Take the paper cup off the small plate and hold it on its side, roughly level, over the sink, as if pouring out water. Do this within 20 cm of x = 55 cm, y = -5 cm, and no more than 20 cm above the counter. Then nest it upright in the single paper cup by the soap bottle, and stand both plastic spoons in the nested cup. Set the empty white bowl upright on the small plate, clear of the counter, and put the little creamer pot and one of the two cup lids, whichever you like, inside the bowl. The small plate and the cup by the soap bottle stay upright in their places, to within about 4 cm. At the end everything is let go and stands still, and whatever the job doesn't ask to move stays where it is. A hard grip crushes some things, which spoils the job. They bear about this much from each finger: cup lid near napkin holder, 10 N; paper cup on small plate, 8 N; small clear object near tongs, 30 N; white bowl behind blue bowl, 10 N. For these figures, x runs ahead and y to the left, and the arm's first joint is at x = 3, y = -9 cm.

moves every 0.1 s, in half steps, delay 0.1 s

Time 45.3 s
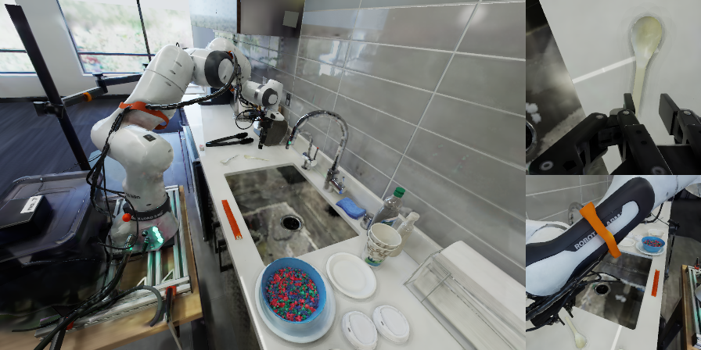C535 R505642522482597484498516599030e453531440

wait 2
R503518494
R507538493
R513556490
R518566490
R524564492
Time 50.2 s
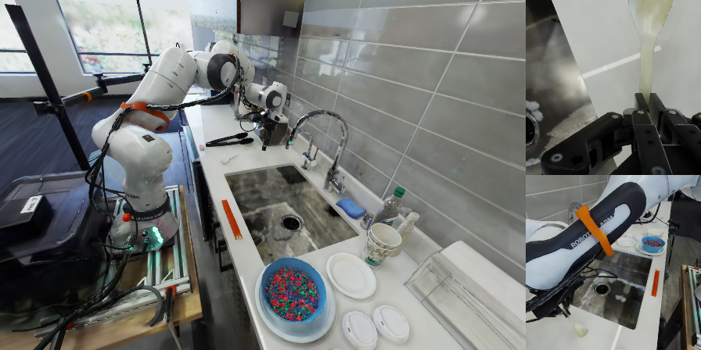C535 R510644519482597484498516599010e456533440

R500506503
R502506504
R503504506
R504504507
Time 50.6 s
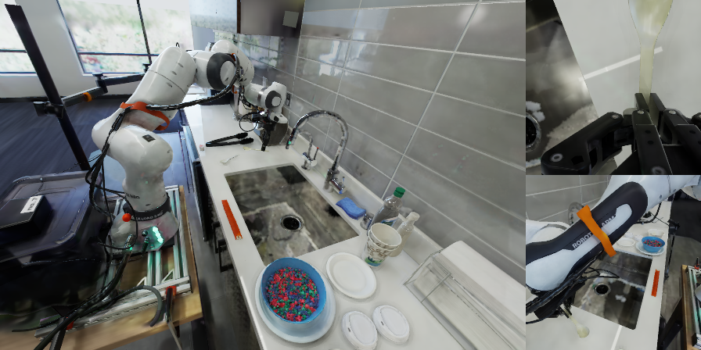C535 R509644518482597483498517599010e455532440

R506504506
R506504506
R506504506
R504504504
R504504504
R503504503
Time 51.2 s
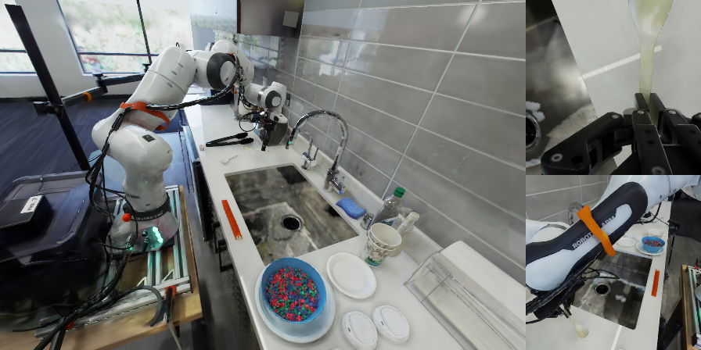C535 R509644519483597484498516599010e455532440

R503504503
R503502503
R501502501
hold
hold
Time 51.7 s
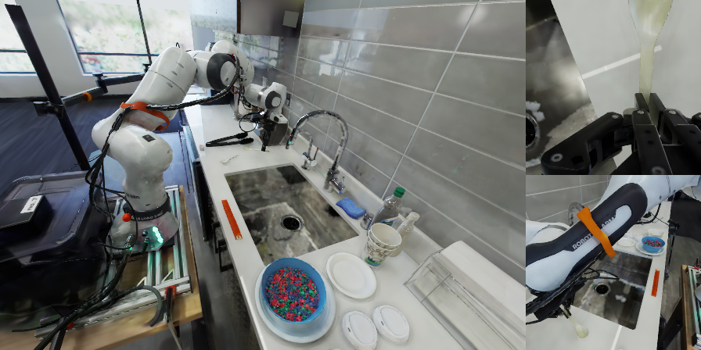C535 R509644519483597484498516599010e455532440

hold
R498490473501498499491
R493482446501494496491
R489478434501494496491
R478466410501492496491
R472458396501490496491
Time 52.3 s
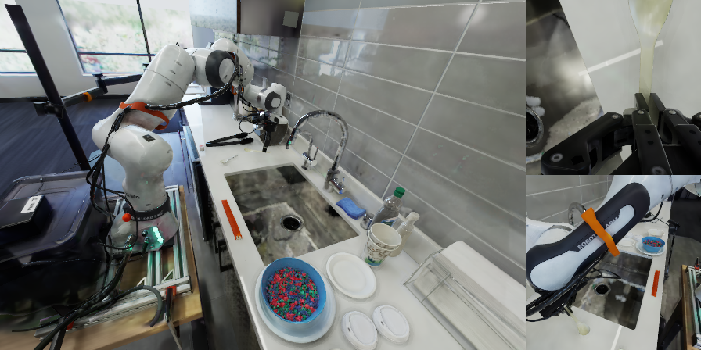C535 R511644514486598484498516599010e454528437

R468454386501488496491
R462452378501488496491
R459452375501486496491
R458454376501486496491
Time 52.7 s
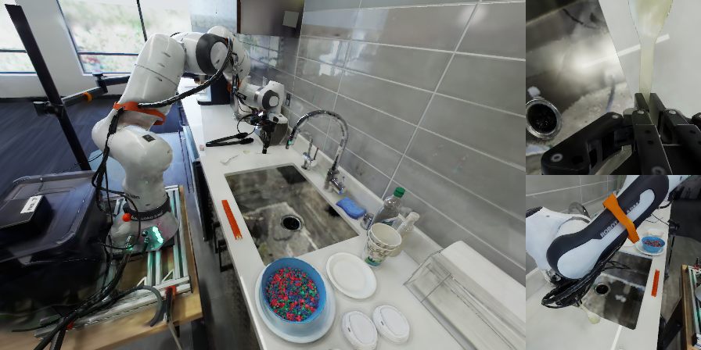C535 R510640504490598483496517598010e451519431

R460456376501488496491
R463456376501488496491
R468458378503488494491
R473458378504488496491
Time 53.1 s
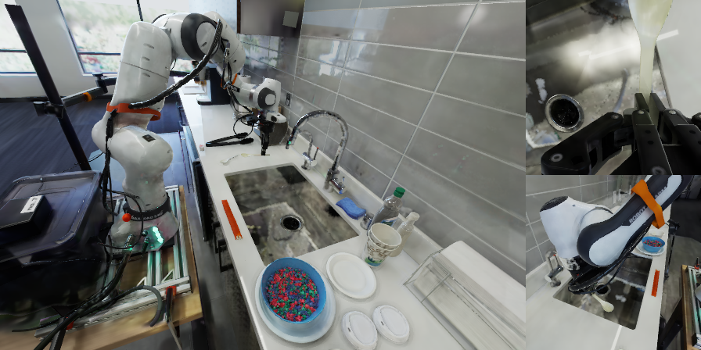C535 R508635490494598482493518598010e446509422

R476458377504490496491
R479460380504490496491
R486460381504492493491
R489462384504492493491
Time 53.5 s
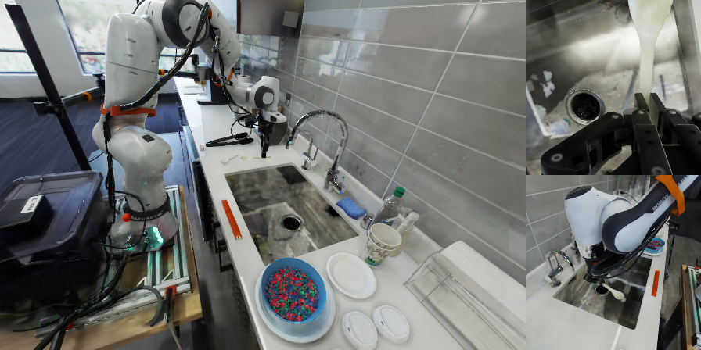C535 R509630473499598482491518598010e441501411

R490464388504492493491
R496464388504494493491
R502464391505494491491
R505466394505496491491
